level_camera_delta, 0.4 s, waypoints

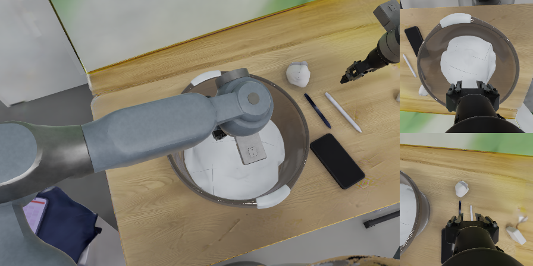R 409 794 535, -11 97 22, 89 0 45, 39. L 75 770 364, 2 95 31, -95 11 -29, 49. Camera 948, 0 91 42, 100 0 0

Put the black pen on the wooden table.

R500500500500500500501 L467401498499500498501
